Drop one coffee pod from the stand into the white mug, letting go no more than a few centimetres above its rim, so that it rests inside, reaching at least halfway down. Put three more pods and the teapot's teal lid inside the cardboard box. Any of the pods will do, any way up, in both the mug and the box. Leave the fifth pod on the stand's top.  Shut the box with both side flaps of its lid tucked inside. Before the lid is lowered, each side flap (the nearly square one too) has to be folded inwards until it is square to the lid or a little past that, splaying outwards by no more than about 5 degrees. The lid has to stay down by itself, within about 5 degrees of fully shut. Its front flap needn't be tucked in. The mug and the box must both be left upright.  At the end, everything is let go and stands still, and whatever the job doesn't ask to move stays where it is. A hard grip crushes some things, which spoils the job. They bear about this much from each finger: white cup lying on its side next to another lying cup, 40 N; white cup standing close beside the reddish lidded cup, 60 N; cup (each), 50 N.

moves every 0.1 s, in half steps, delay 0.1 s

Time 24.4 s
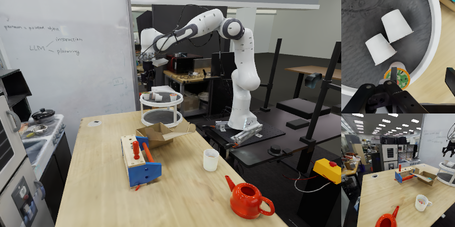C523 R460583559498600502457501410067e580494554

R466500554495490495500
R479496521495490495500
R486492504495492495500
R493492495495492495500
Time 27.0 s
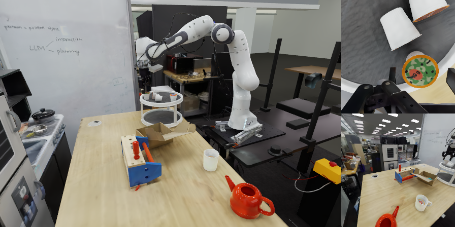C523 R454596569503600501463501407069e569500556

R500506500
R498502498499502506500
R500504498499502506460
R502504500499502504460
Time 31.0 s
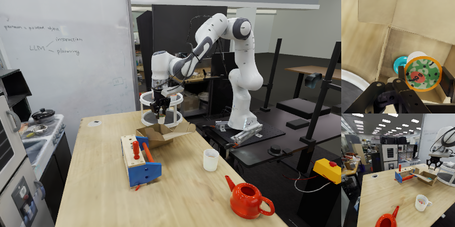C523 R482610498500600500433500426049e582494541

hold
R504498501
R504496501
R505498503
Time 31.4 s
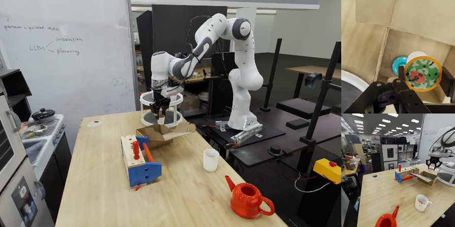C523 R482610497500600500433500426049e581494541

R505498503
R505498503
R504498501
R504498501
R504496501
R502496500
R502496500
R502496500
R500512500
R498528500
R496570501
R494610499
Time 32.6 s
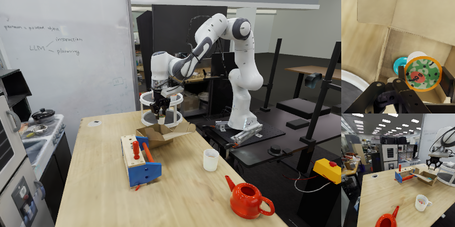C523 R482611498501600500433501426049e581495541

R492636499
R490646500
R492634499
R491618497
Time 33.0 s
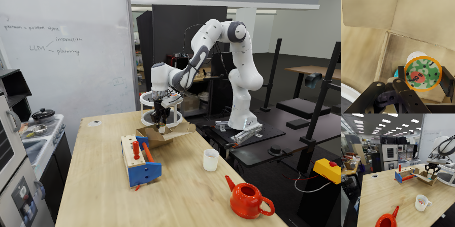C523 R482627498502600501433502426049e574499539

R493586497
R493562497
R496536499
R496520499
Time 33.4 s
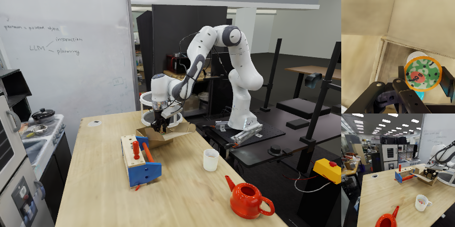C523 R482639498502600501433502426049e568503536

R496512499
R496512501
R496510501499502504514
R498508500499502504509
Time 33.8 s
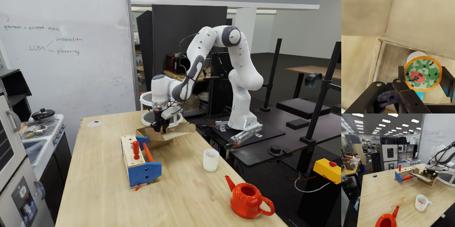C523 R482640498501600500433501426049e568504536

R500508500500502502509
R500506500
R500488500
R502474502
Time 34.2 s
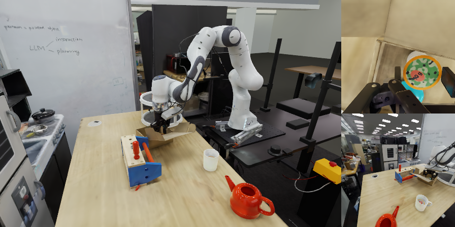C523 R482641498500600500432501426057e568504536

R503452504
R503432508
R514404522
R522384539
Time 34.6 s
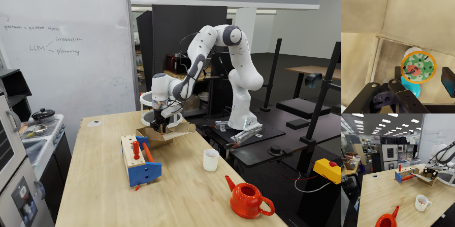C523 R481636498499600500432499426057e570502537

R533358556
R541340569
R549332583497496496505
R553332591497494496505
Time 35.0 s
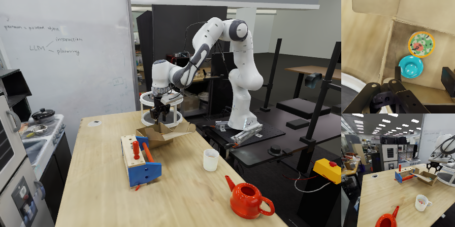C523 R481618504498600502431500428058e580495541

R561348606495494495506
R564364615495494495500
R569392629495494495500
R572414639495494495500
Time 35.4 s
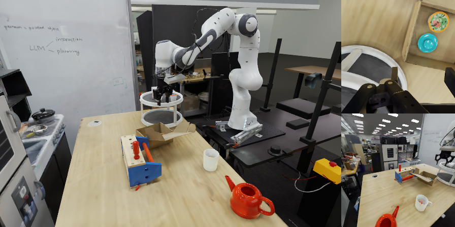C523 R486596520498600503431501428064e595489549

R573438647495494495500
R574452650495494497500
R570462637495492497505
R563468622496492499505
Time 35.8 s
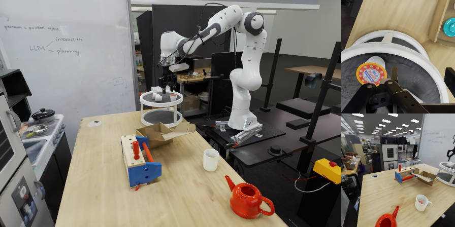C523 R493586543499600502430501429065e608486555

R552474585498492498500
R541480558498492498500
R531486528500492498500
R522490513500492498500
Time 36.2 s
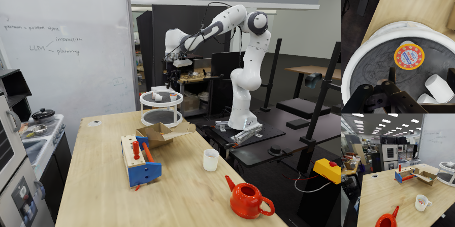C523 R498584557499600501430500429070e615486558

R517492503499492496500
R515492504499492496500
R512492502499492496500
R512492502500492498500
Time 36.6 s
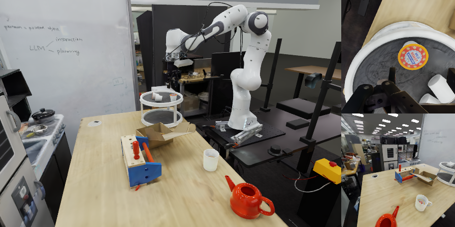C523 R499584557499600501430500428070e616486558

R509490503498494498500
R507490503
R504494499
R501496496
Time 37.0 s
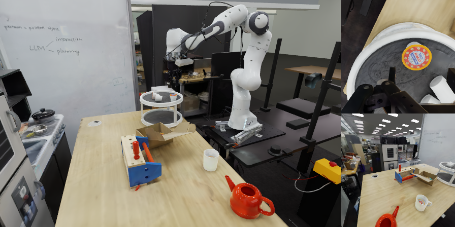C523 R501583558500600501432501426070e617486558

R499500494
R499502494
R499502496
hold
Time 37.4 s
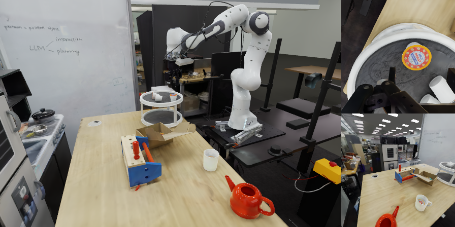C523 R501582558500600500433500426070e618486558

hold
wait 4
R498522498
R496540499
R493570497
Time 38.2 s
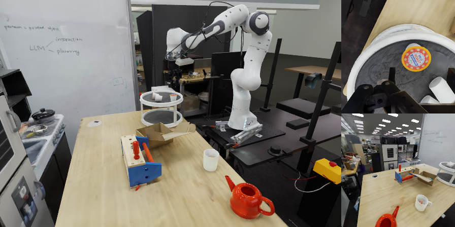C523 R501583558501600500432500426070e617486558

R488592498
R488588500
R490572500
R490542502
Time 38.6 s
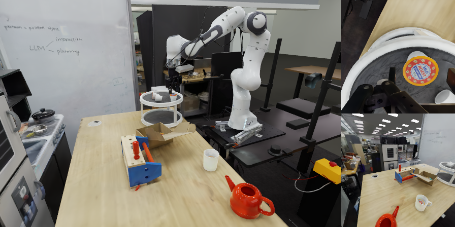C523 R502594557502600500432501426070e614486558

R490518502
R488504502
R488500502501500506500
R488502500501500506460
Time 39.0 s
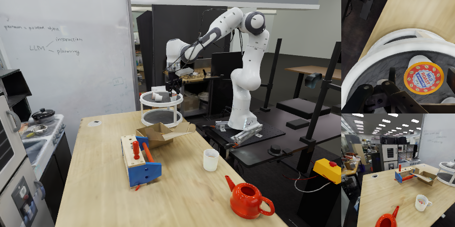C523 R502598557503600500432502426070e612486557

R490504500501500506460
R492504501501500504460
R496504501500500502460
R498504500500500502460
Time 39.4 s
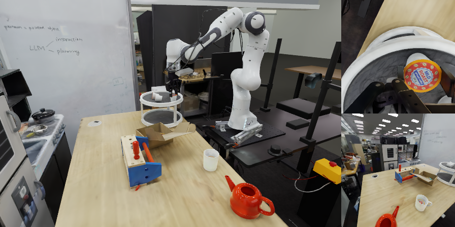C523 R501598557501600500432501426051e612486557

R498504500500500502460
R500486500500500502460
R502470502
R504448499
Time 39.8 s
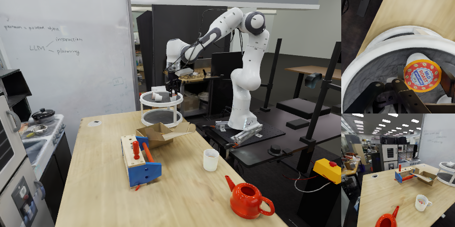C523 R501598557500600500432500426051e612486557

R504428499
R489430481
R474440462502502498490
R443458420501508496490
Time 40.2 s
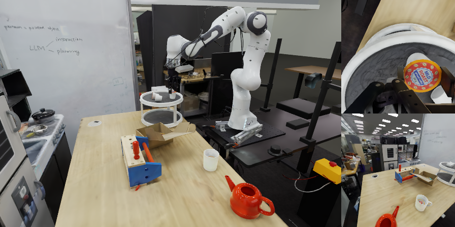C523 R499591557498600500433498426051e614486557

R417474385501514494490
R395490358501518492490
R379502349501520492490
R373524350502522490490
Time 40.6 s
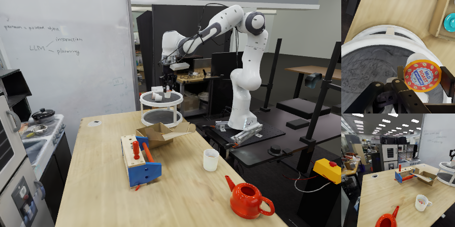C523 R489586542496600499430497428051e607487554

R372542354502522490490
R378570365502522490490
R385594372500522490490
R403604394501520492490
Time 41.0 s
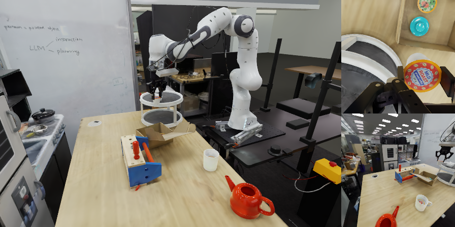C523 R473592521497600500425498434051e588491548

R415608410501518494490
R437584433502516498490
R454560452502514498490
R471528468502510500490
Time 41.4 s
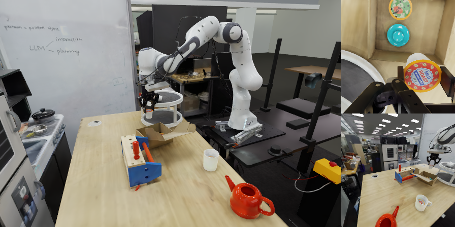C523 R463608509500600500421500439051e572499542

R483506480502508500490
R490496485502506500490
R494494487
R496496488
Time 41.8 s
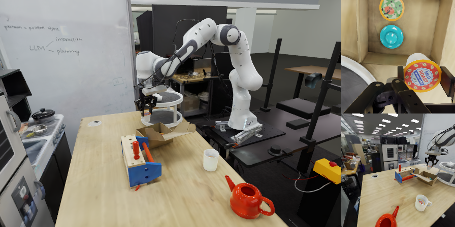C523 R461611508500600500420499440051e569502540

R498498488
R498500490
R499502494
hold
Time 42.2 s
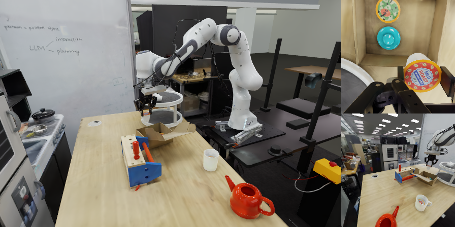C523 R460610506499600499419499441051e568502540

R501500504
R501500506
R501498508
R501498506
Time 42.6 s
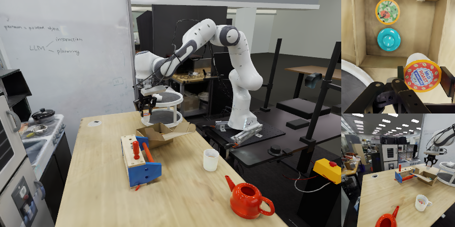C523 R460611505500600500419500442051e568503540

R501498506
hold
hold
hold
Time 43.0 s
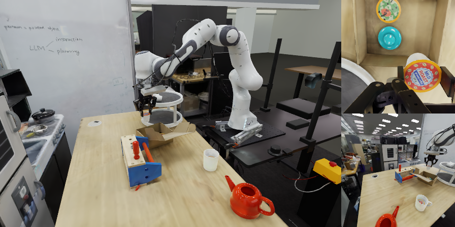C523 R460611506500600501419501442051e567503540

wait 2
R502514500
R500528498
R498568498
R495606497
R493630497
R493638497
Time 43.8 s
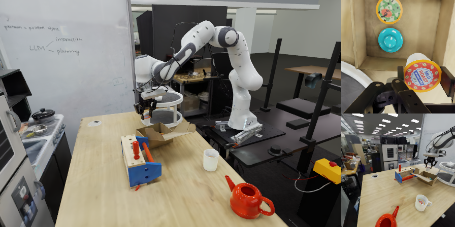C523 R461618506502600501419502442051e565505539

R495624497
R495606497
R496576499
R498552498
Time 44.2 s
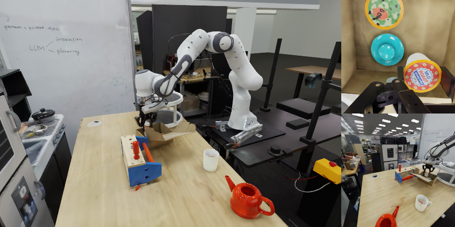C523 R461636506503600501419503442051e559511537

R498528498
R498514498
R498506500
R498504500
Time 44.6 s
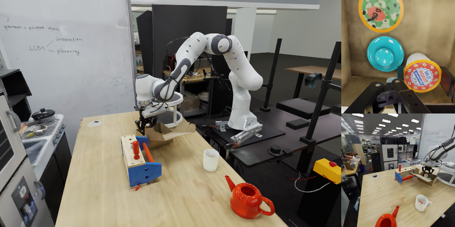C523 R461641506502600501419502441051e557514536

R502502500499500504514
R504500501498500502509
R504500501498500502509
R504500501
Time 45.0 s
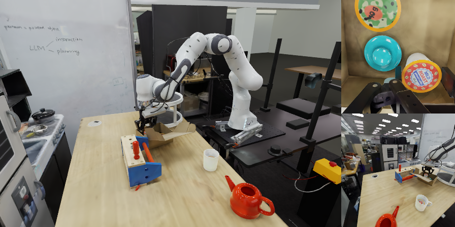C523 R460641506500600501419501441057e557513536

R506482501
R506466501
R507444503
R511428506500502498500
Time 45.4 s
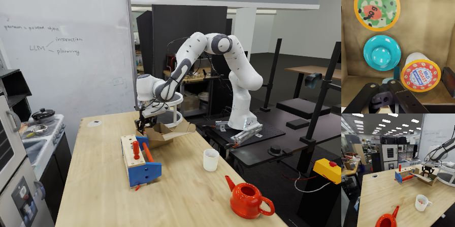C523 R460640506499600500419500441059e558513536

R518406524499508496500
R525390541499514496500
R529364558499522496500
R535346567499526494500
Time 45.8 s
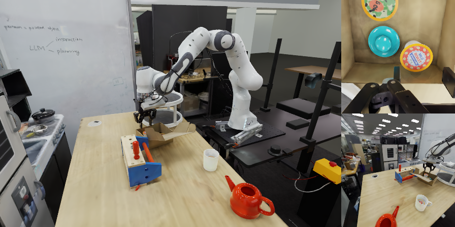C523 R458628509498600501417499444059e562508538

R539338579497530494500
R541338585497532494500
R542356603495532495506
R542376617495534495506
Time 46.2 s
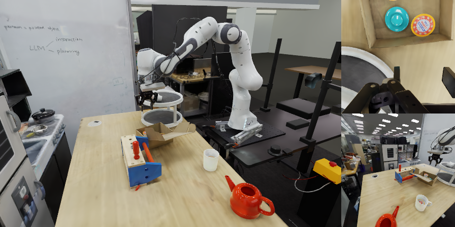C523 R460605521498600502410499457060e572499543

R543408635495534495506
R543434645495534495500
R544460651493532495500
R542476651493530495500
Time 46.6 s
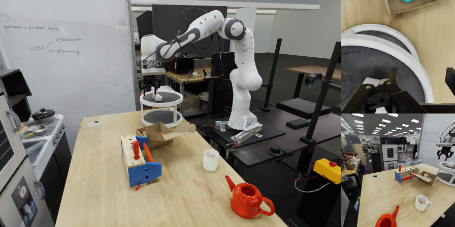C523 R463591543498600503404499472067e581494550

R539486634493526495500
R536488614493520497500
R530488574493512497500
R523488545493506497500
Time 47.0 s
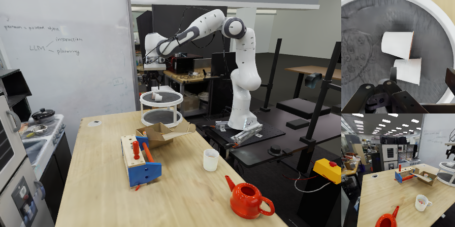C523 R467589566499600503401499488067e584492554

R517490516493500497500
R512490498493498497500
R511492490493496497500
R511492490493496497500
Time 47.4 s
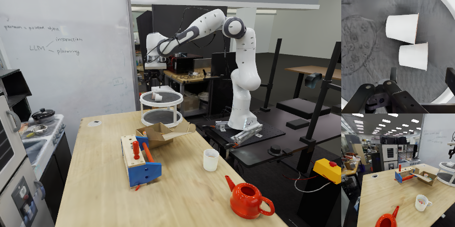C523 R468589571499600503400499491067e585492555

R511492490493496497500
R511492490493496497500
R509492493493496497500
R505492495
R502494498
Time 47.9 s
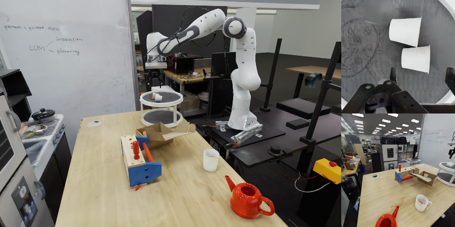C523 R470588570500600501401500490067e585492556

hold
hold
hold
hold
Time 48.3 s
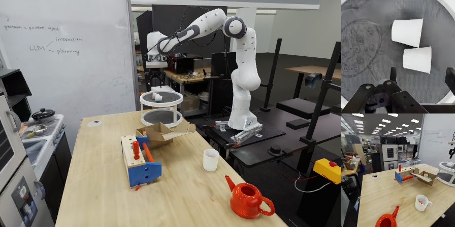C523 R470588570501600500401501489067e586491556

hold
R496502503
R496502503
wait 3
R494520501
R492540501
R490568502
R488592502
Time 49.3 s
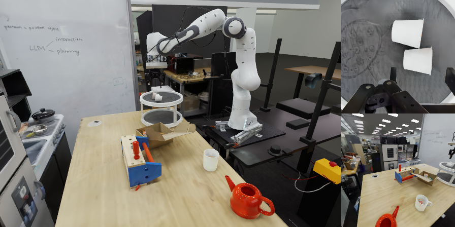C523 R470589570502600500401502489067e584492556

R490588504
R496574503
R500544502
R502520500501498506500
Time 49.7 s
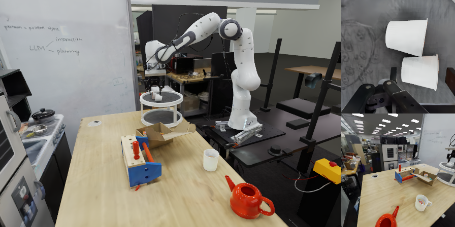C523 R469601571503600500401503490067e580494555

R502506498501498508500
R502502498499498508500
R502504500501498506460
R504504499501498506460
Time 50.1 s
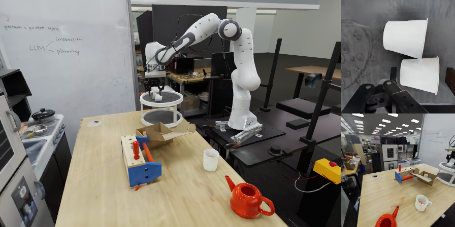C523 R469603571503600500401503490065e579494555

R506504499501500504460
R508500499501500504460
R510500498500500502460
R506500499500500500460
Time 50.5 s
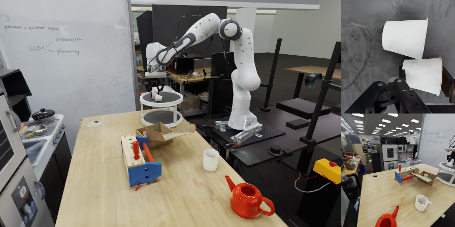C523 R469603571500600500401500489047e580494555

R506482499500500500460
R506466499
R508424499500490500490
R510388498500482498490
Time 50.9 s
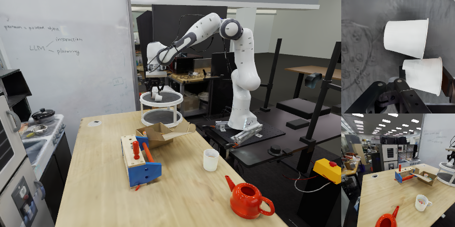C523 R469601570499600500401499489047e581493555

R509380482502474498490
R503384467502468498490
R500426421503452495490
R498464381505438495490
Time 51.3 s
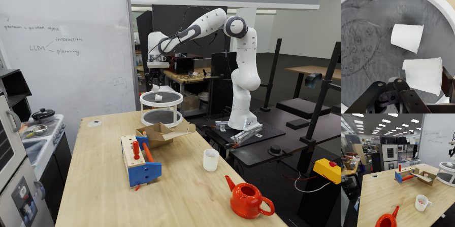C523 R470586567498600498403497476047e587491555

R495502347505434495490
R494524333507434495490
R494534333507438495490
R493542337508440497490
